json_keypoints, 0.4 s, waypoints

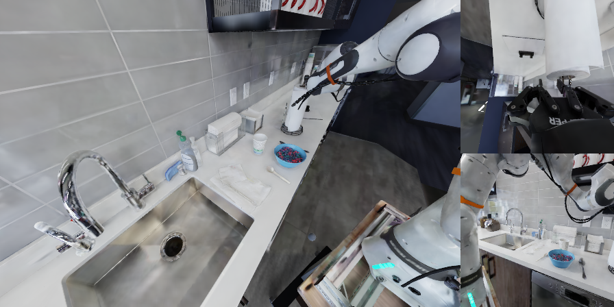R 718 -420 340, 64 -52 -57, 62 78 -1, 43. Camera 158 511 596, 66 -38 -65, -52 -85 -3
{"arm": {"points": [641.0, -357.9, 408.6, 697.9, -444.5, 340.3, 737.2, -394.9, 339.4]}}

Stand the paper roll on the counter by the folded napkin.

{"arm": {"points": [641.2, -354.8, 389.6, 699.2, -441.4, 322.3, 738.5, -391.9, 322.1]}}
